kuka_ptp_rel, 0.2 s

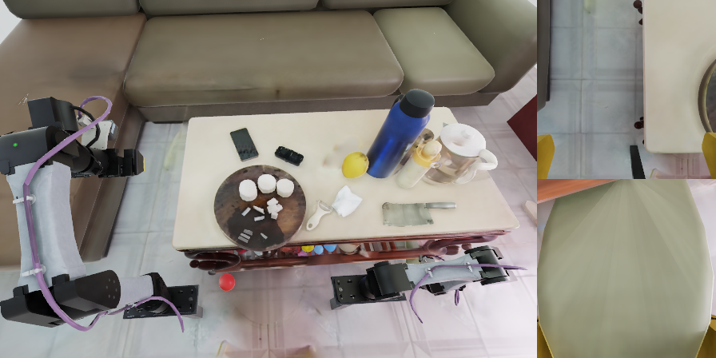R joints -86 177 76 29 -18 -66, 74 -670 112, 32 -27 -91, -32 -93 16, 77. L joints 14 78 99 -83 7 12, 280 357 763, 48 -1 -88, 0 -100 1, 93. Camera -107 -3 1290, 53 -3 -85, -6 -100 0

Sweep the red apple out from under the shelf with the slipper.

R: PTP_REL {A1 -0.20, A2 0.13, A3 0.05, A4 0.12, A5 -0.42, A6 -0.15}
R: GRIP(39.1)
